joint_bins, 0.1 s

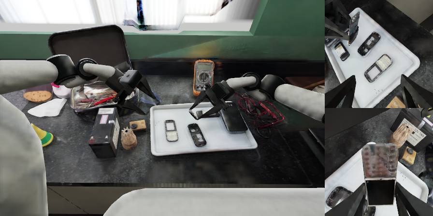R joints -34 51 -43 -96 20 -35 -80, 427 -57 124, -36 76 -53, 72 59 36, 37. L joints -63 62 -72 -93 27 -39 -64, 422 103 169, -22 -75 -62, -79 51 -34, 59. Torso joints 688. Base. Camera 66 59 523, 69 -1 -72, 0 -100 1

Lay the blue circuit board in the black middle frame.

125 125 129 130 118 123 124 92 127 128 134 125 116 128 127 169 128 128 128 128
